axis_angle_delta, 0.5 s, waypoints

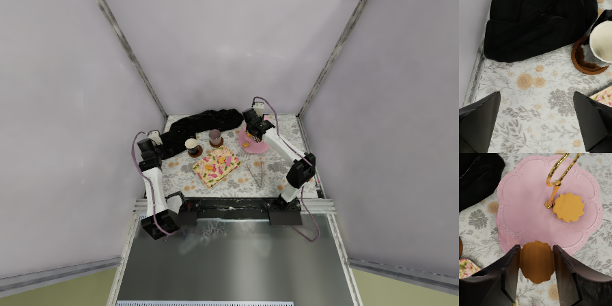R 423 -136 263, 82 -19 -53, -20 -98 4, 38. L 264 397 223, 79 18 -59, 22 -97 0, 83. Camera -168 3 961, 49 2 -87, 0 -100 -2

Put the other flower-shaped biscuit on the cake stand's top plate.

right position: 0.1 0.0 1.0; rotation: 0.51 -0.83 -0.21 2.1; gripper: 3.1
left position: 0.0 0.0 0.0; rotation: 0.65 -0.62 0.44 0.1; gripper: 8.3
